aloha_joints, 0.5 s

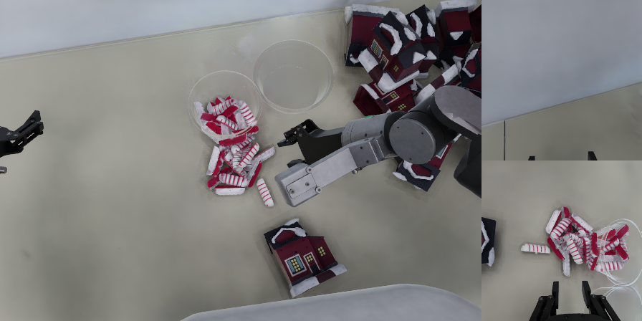R joints 18 52 -41 -115 -18 15 56, 373 -92 94, 28 49 -82, 85 27 45, 30. L joints 8 19 -21 -118 2 53 -42, 467 318 186, 80 -23 -56, -28 -96 -1, 70. Camera 112 36 855, 32 -6 -94, -17 -98 0
[0.143, 0.324, -0.362, -2.056, 0.030, 0.923, -0.738, 1.00, 0.317, 0.909, -0.712, -2.004, -0.320, 0.255, 0.982, 0.42]

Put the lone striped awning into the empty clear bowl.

[0.143, 0.324, -0.362, -2.056, 0.030, 0.923, -0.738, 1.00, 0.539, 0.833, -0.904, -1.935, -0.435, 0.050, 1.179, 0.42]
